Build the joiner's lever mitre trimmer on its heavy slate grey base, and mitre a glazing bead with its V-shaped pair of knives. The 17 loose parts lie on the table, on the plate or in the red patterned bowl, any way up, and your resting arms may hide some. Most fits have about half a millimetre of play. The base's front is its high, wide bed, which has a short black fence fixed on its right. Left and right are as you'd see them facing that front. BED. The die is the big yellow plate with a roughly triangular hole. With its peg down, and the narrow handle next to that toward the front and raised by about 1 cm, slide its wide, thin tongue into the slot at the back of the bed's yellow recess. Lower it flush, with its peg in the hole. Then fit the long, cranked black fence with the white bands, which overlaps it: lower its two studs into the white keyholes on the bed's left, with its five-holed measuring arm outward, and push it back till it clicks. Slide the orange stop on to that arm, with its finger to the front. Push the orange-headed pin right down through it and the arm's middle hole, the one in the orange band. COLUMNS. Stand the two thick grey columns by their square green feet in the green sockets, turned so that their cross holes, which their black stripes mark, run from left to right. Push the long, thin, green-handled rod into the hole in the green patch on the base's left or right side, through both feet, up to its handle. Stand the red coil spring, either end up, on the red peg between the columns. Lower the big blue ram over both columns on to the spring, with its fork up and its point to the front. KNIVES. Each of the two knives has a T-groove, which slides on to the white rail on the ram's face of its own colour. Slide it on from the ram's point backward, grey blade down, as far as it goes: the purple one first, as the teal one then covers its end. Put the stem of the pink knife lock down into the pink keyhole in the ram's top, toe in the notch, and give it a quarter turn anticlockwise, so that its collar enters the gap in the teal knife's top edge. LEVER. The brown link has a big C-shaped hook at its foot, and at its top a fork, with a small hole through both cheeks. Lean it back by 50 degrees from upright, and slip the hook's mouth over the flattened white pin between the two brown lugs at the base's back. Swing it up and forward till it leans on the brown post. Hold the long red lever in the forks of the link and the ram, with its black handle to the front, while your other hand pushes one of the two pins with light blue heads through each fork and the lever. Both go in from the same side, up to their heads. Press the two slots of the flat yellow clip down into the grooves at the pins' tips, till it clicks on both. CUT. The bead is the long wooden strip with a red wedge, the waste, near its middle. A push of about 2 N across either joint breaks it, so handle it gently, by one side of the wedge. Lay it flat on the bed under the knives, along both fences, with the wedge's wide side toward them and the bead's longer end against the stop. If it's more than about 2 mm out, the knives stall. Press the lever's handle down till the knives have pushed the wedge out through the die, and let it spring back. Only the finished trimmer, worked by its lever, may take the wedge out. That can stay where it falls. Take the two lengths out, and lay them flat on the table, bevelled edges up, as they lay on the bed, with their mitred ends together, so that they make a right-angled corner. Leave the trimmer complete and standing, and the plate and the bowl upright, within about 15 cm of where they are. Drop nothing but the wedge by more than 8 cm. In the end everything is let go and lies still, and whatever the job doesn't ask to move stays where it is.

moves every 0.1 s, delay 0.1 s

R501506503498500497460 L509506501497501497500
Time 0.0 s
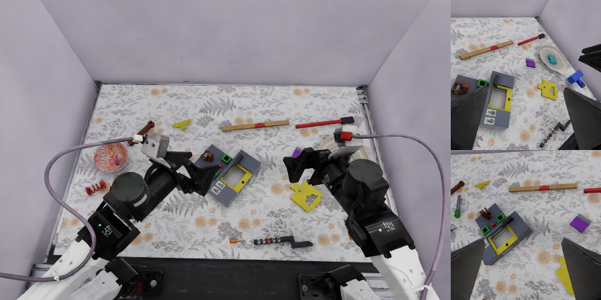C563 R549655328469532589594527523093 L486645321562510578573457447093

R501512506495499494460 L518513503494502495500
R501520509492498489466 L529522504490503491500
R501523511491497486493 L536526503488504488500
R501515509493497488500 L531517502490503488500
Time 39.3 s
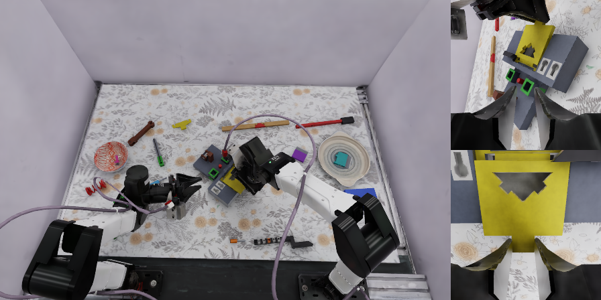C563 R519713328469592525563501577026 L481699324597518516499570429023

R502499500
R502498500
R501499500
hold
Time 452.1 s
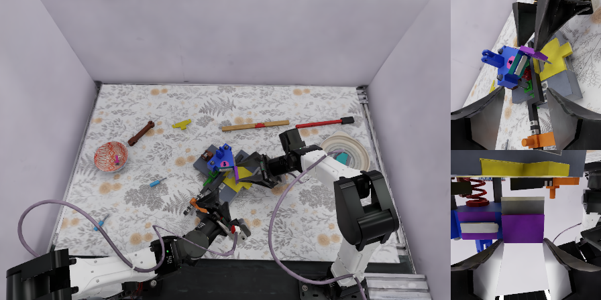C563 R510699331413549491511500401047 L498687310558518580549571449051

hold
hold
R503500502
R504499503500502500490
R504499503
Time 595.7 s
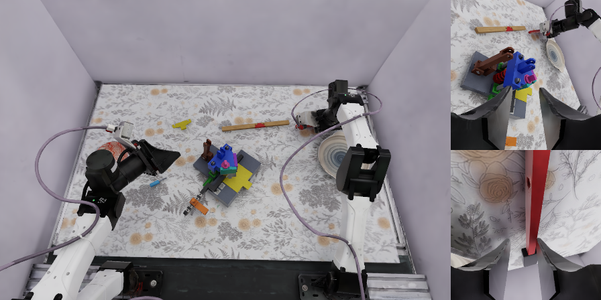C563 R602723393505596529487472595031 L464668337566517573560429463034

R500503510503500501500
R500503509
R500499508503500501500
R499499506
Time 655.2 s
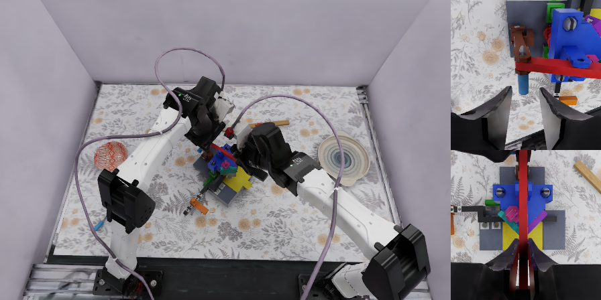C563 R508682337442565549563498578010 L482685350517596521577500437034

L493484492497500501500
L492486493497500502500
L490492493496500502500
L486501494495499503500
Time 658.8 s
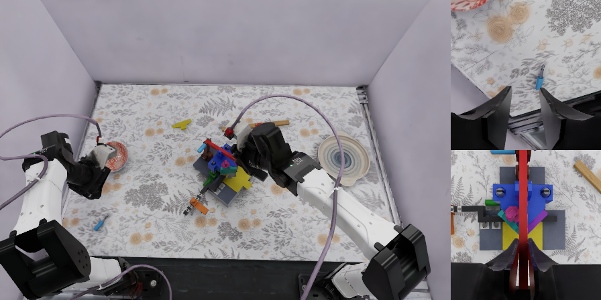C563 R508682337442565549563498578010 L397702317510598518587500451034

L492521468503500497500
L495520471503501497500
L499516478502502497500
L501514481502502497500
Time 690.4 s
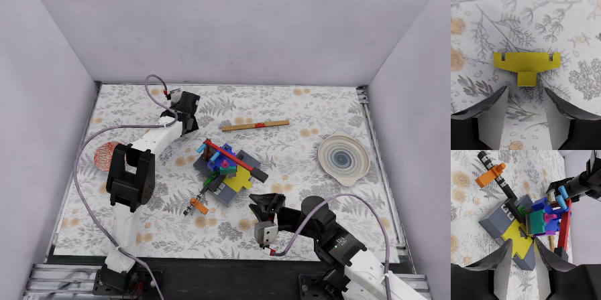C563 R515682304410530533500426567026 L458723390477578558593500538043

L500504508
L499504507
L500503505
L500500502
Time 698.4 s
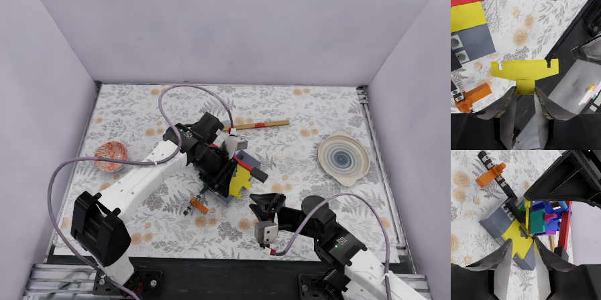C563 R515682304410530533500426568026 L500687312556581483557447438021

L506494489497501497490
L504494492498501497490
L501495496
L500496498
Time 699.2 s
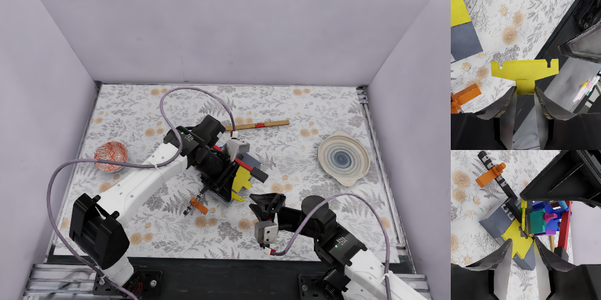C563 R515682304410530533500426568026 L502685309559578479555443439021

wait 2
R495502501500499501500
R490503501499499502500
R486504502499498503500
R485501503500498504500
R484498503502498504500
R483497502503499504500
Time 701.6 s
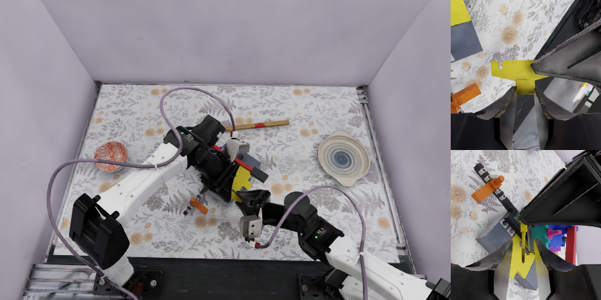C563 R506685307409527531501427569026 L502685309559578479555443439021

hold
hold
R501502500
R501502500
R501502500
R501502500
R501502500
R501502500
R501502500
R501502500
R501502500
R501502500
R501502500
R501502500
R500502500
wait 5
R501501500500500500475
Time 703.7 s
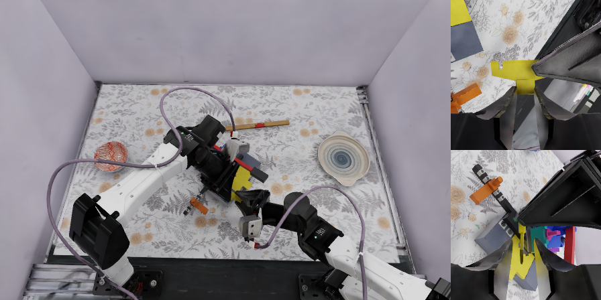C563 R506685307409527531502427568026 L502685309558578479555443439021

R500501500500500500475
R500501499500500500484
R500500499
hold
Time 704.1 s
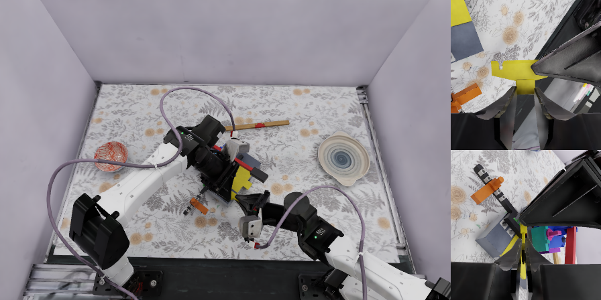C563 R506685307409527531502427569003 L502685309558578479555443439021

hold
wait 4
L500500500500500500516
L500500500500500500516
L500500500500500500515
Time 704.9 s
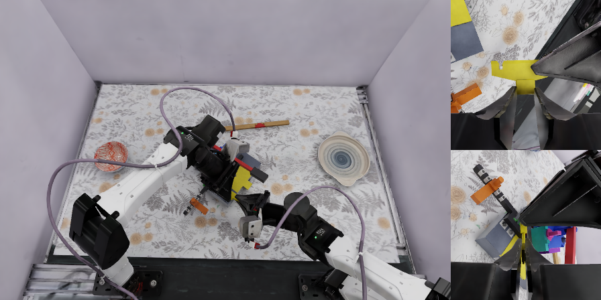C563 R506685307409527531502427569003 L502685309558578479555443439028

hold
R499498500
R499498500
R500498501
R500498501
R500498500
R499498500
R499498500
R500498501
R500498501
R500498500
R499498500
R499498500
R500498501
R500498501
R500498501
R499498500
R499498500
R499498500
R500498501
hold
R500498500
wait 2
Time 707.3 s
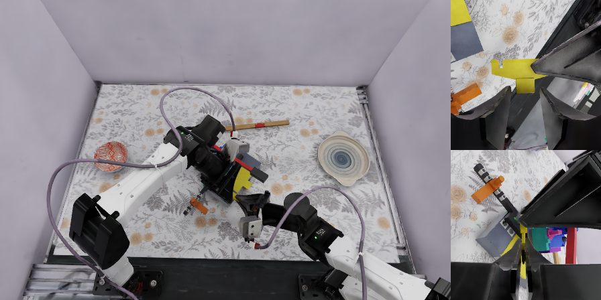C563 R506685307409527531502427569003 L502685309558578479555443439036

hold
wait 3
L497496502
L493493503
L489487504
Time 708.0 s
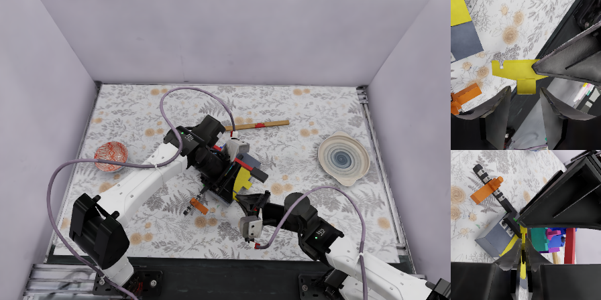C563 R506685307409527531502427568003 L501685308558579479555443439036

L486481506
L484473510
L483470509502499498500
L487468510504497497500
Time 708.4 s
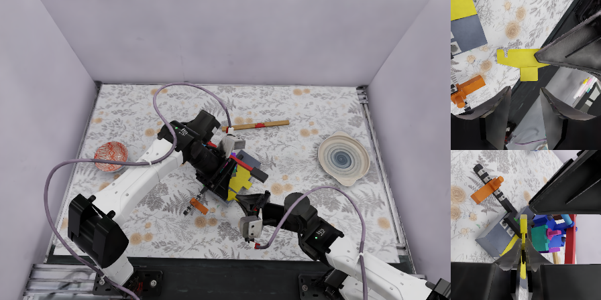C563 R506685307409527531502427569003 L498681310558579480555444438036

L491469510506496496500
R500495506498503502498 L496463514511494493500
R501489511496507504498 L499455518516492490500
R500481515494510507498 L499447523521489488500
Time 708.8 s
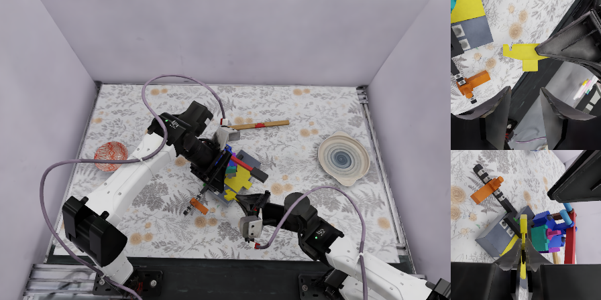C563 R506684307409526531503427569003 L496676314560578484556445438036

R499477517492512509498 L499441527525486486500
R500476518490513511498 L499441529525485484500
R500475519489513512498 L499444529525485484500
R501475519489514513498 L498454526521486485500
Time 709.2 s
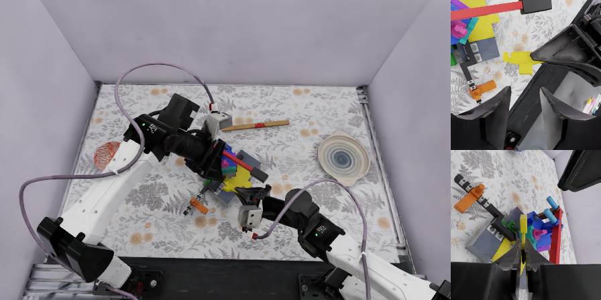C563 R505677311410521539515432572003 L495663319569572505555451433036

R501474521488514514498 L498462523518487487500
R501474521488515516498 L499468521516488488500
R501474522488515518498 L498470519515489489500
R501475522488515519498 L498472516513491490500
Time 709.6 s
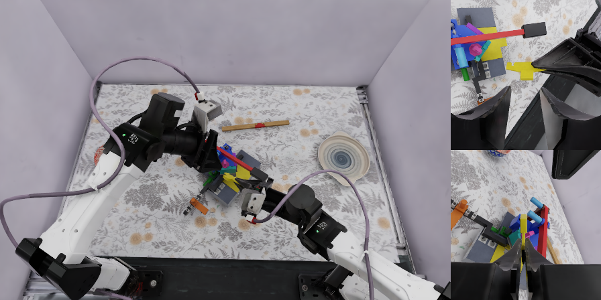C563 R505670316413515548531442575003 L495655323575563521557455431036

R501474522488515521498 L497472515512492490500
R501478518492511517498 L498476512510493492500
R501478517493511517498 L498479511509494493500
R501480516494510517498 L498480509508494494500
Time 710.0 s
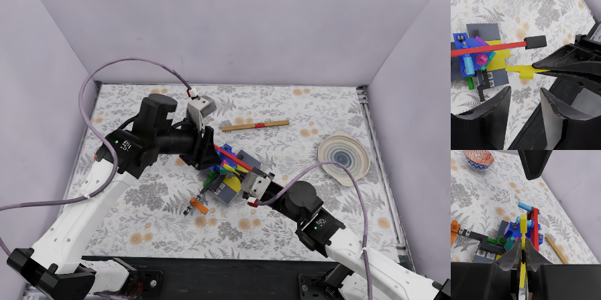C563 R505665320418508556548455576003 L494652325577557528557456431036

R501482515495509515498 L498481508508495494500
R501483514495508515498 L498482507507495495500
R501483513496507514498 L498483506506496495500
R501484512497506513498 L498483506505496496500
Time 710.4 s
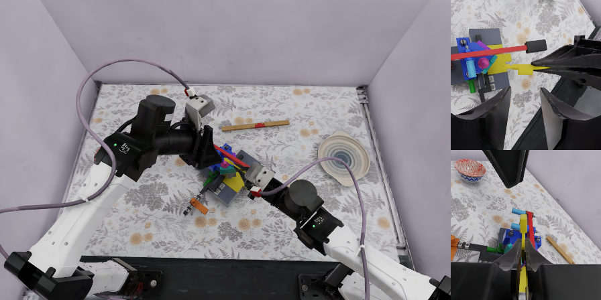C563 R505662323422503562557466574003 L495651326578555531558457430036

R501485511497506512498 L498484506505496496500
R502486511498506512498 L498485505504496496500
R502486511498506512498 L498486505504497496500
R501487510498505512498 L498489503503498497500
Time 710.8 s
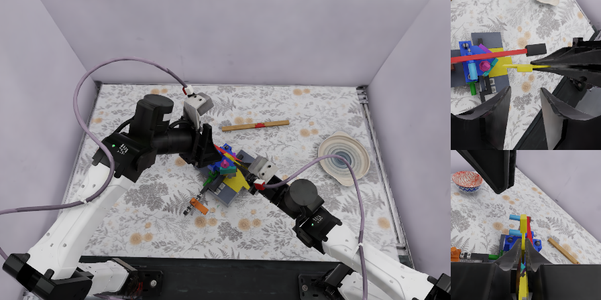C563 R505659325424499565563473573003 L494649327578552534558458431036

R501488509498504511498 L499495502
R502489509499504510498
R502490508500503507498
R502492507501503506498 L500502500
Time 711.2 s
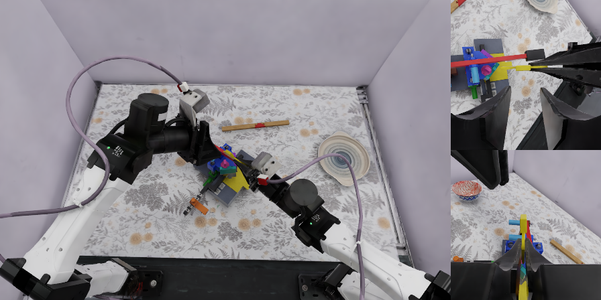C563 R506658326426496568567480572003 L494646328579550536558458431036

R501493505501502504498 L500502500
R501493505501502504498 L500502500
R501494505501502503498 L500502500
R501494505501502503498 L500502500
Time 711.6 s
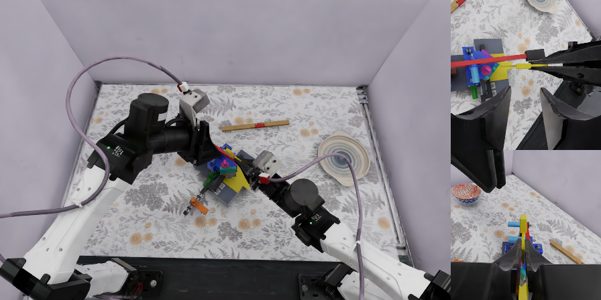C563 R506657327427494568568482571003 L494646328579550536558458431036

R501495504502502503498 L500502500
R501496503 L500502500
R500498501 L501502500
L501502500
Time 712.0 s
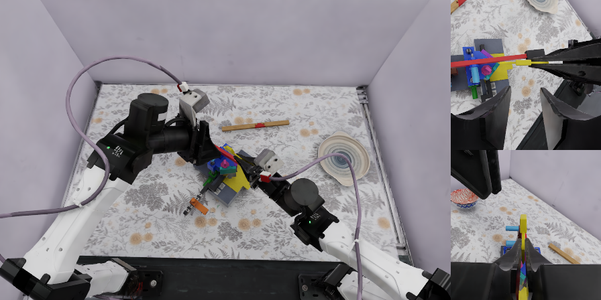C563 R506656328428491569569482570003 L494646328579550536558458431036

R500502500 L501502499
R500504499 L501502500
R500505499 L501502499
R500504499
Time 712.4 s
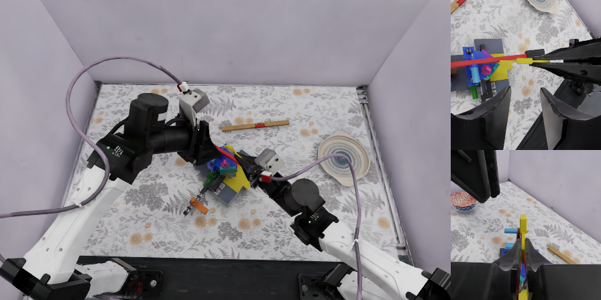C563 R506655328429490570570482569003 L494647328579550536559458431036

R500504499
R500504499
R500504499
R500504499
R500504499
R500504499
R500504499
R500504499
R500504499
R500504499
R500502499
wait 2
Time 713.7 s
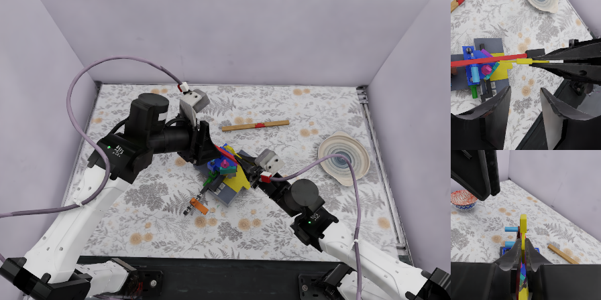C563 R506656328429491570570482569003 L494647328579550536559458431036

hold
L505503502500500500511
L510506504500501500511
L513508507500501500509
L515508509
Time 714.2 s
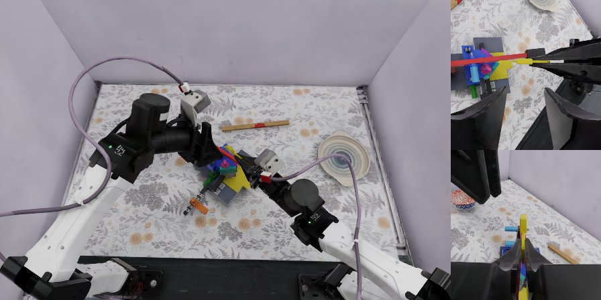C563 R506656328429491570570482569003 L495648328579551535558457431046

L515506511
L514503510503499498500
L511500509503499498500
L510499509503499498500
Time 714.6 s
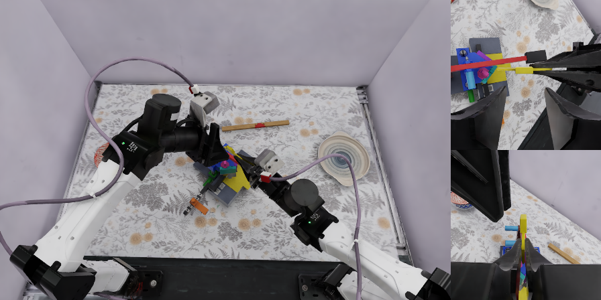C563 R506656328429491570570482569003 L499652329579552533557457431047

L510498509503499498500
L510499508503499498500
L509499508503498498500
L509499507503498499500
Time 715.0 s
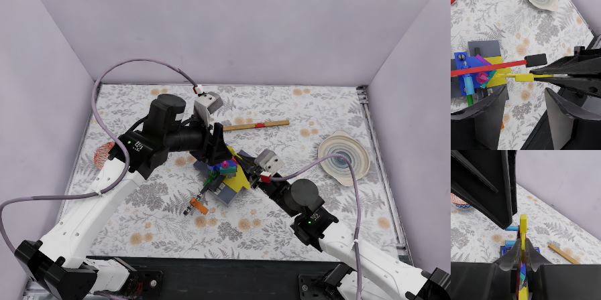C563 R506656328429491570570482569003 L501653330579551533557456430047

L507498507502498499500
L507498507
L505496506
L504494506503499498500
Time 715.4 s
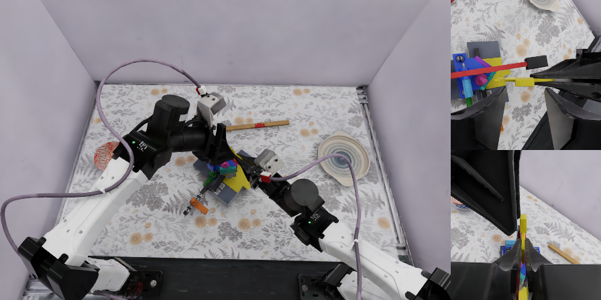C563 R506656328429491570570482569003 L502654331579552533558456431047

L504492505504499498500
L504492505504499498500
L503493504503499499500
L502495503
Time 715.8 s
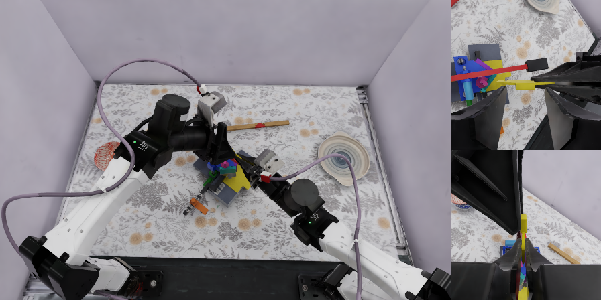C563 R506656328429491570570482569003 L503654331579551534558457431047

L501496502
L500496501
L500497501
L500497500
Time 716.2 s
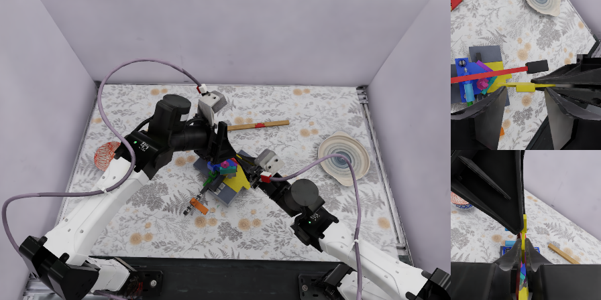C563 R506656328429491570570482569003 L503654332579550535558457431047

L500497500
L500498500
hold
hold
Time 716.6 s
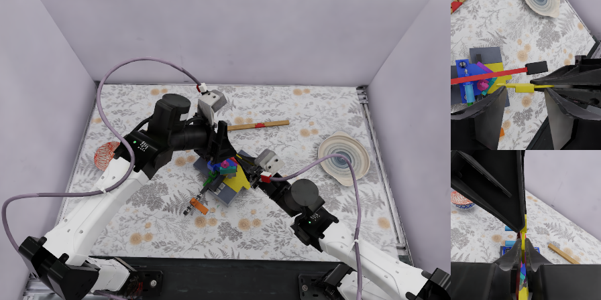C563 R506656328429491570570482569003 L503653332579550535558458430047

hold
hold
L500501499499500500460
L500501499499500500460
L500501499499500500463
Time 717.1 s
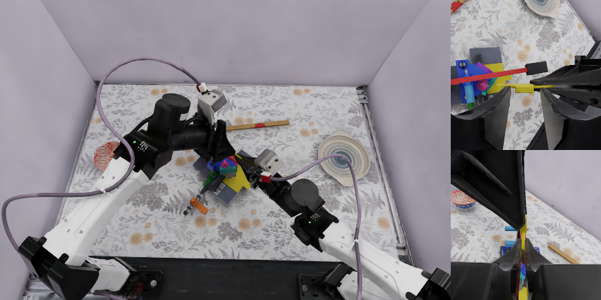C563 R506656328429491570570482569003 L503653332579550536558458430029

L500501499499501500479
L500501499499501500479
L500501499499501500479
hold
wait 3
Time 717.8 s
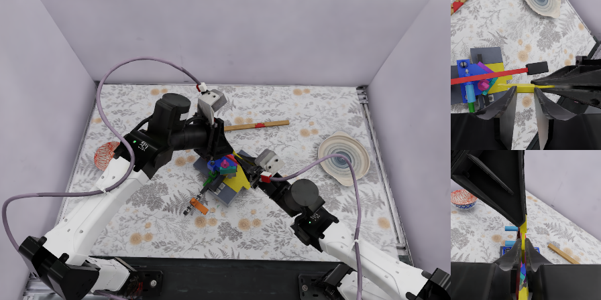C563 R506656328429491570570482569003 L503653332579550536558458431021

hold
hold
L501500498
L501500498
L501500498
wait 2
R500500501500500500516
R500500501500500500516
R500500500500500500514
L499499502
L498499503
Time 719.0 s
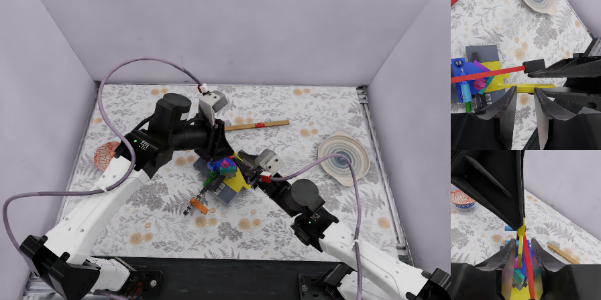C563 R506656328429491570570482569018 L503653331580550533556456430021

L498499503
L498499503
L498499503
L498499503
L499499503
L499499502
L499498502
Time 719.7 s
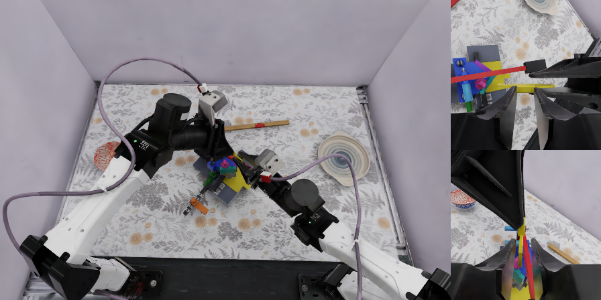C563 R506656328429491570570482569018 L503653332579551534557457431021

L500498501
hold
hold
hold
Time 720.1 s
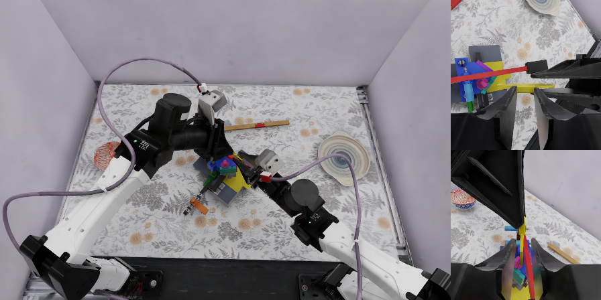C563 R506656328429491570570482569018 L503653332579551535558457431021

hold
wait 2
R503500497
R507501493
R513502488
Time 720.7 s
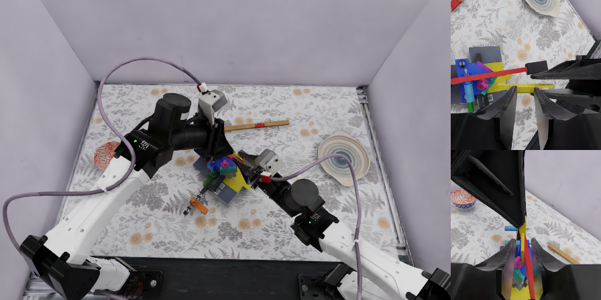C563 R506656328429491570570482569018 L503653332579550535558457431021

R518505484
R519510484
R518514486498501497500
R511518491497501496500
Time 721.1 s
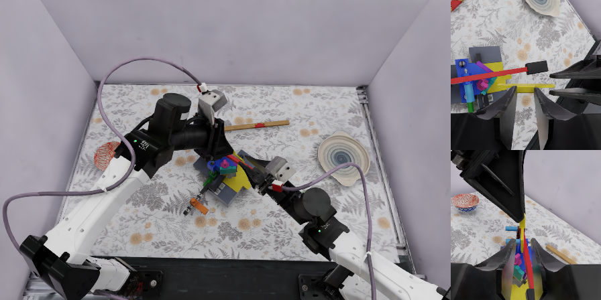C563 R511653323429487569570482569018 L503653332579550535558457431021

R506521494497502495500
R499523500497503494500 L496505510501498503490
R496525504498505492500 L491510520502496507490
R492527508500508491500 L487516533503494511490
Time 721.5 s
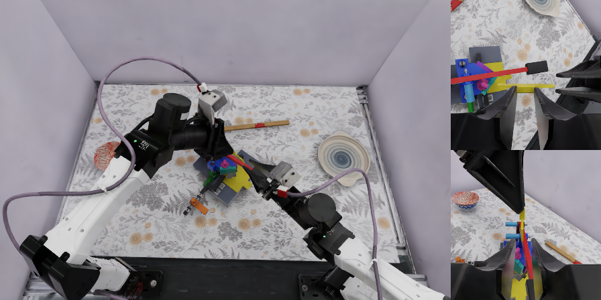C563 R513654321430488570571482568018 L503653332579550535558458431021

R489530512501510489500 L484524542503493515490
R492523511502509492500 L484527536500494514490
R493520512504511492500 L480532534499494515490
R492516512506513492500 L479530532500494516490
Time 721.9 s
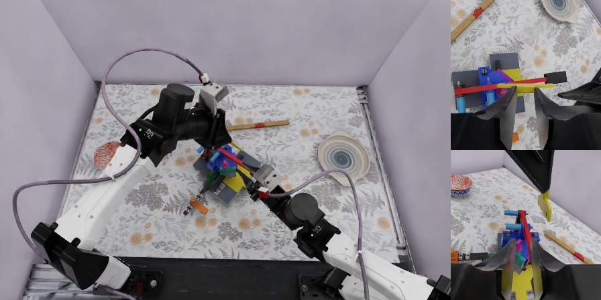C563 R509663323432496573572476565018 L501655342573555542565466432021

R489517510507513491500 L478527534501494516490
R490518509506513490500 L477529534500494517490
R495509509507512493500 L477530529499495516490
R497502508507511495500 L477529525499495515490
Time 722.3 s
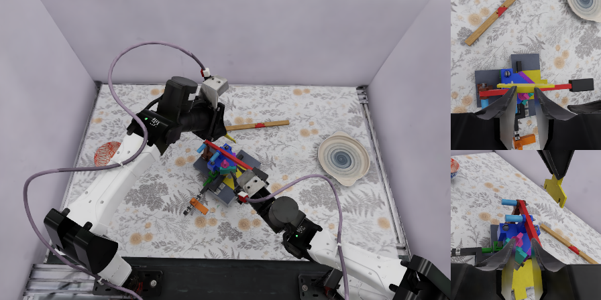C563 R504671325438501579574466559018 L498659351564561547571476434021

R497499506507509497500 L480528518498496513490
R497498505506508497500 L483527514498497511490
R498495504505506499500 L488526508498498508490
R499493504504505500500 L491527504498499506490
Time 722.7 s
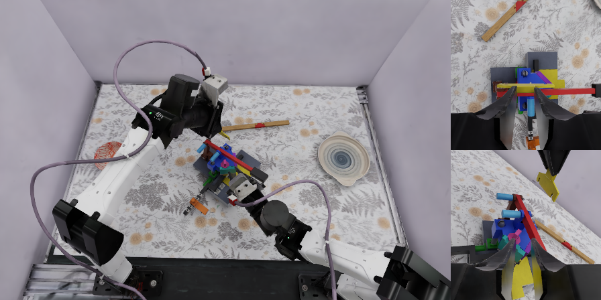C563 R504674325443501582575460552018 L495664356557566549575483436021

R499491504503504501500 L492525503498499505490
R498492503503503501500 L493525501497500504490
R497494502 L494519502499500503490
R497495501 L495516502
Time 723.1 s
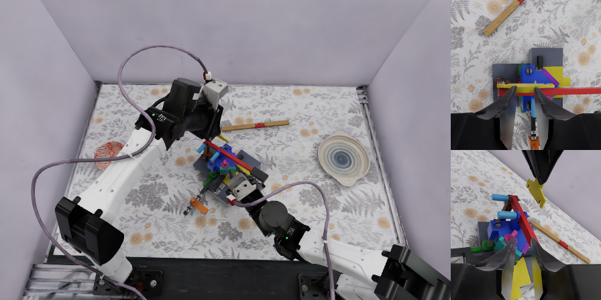C563 R504673326446500584577459549018 L494669355555568549576484437021

R498496501 L495517501
R499496501 L495515500
R500498501 L495513500
L495512500
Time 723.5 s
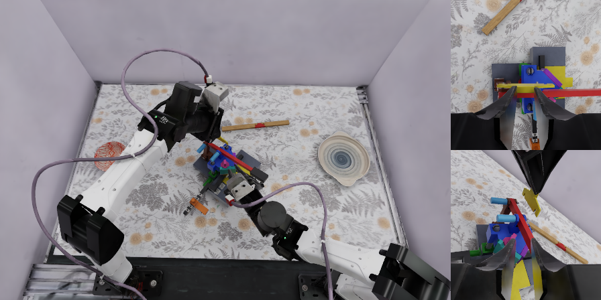C563 R503672326447498585577459548018 L494672356555569548576484437021

L495508500
L495504500
L495503500
L495502499
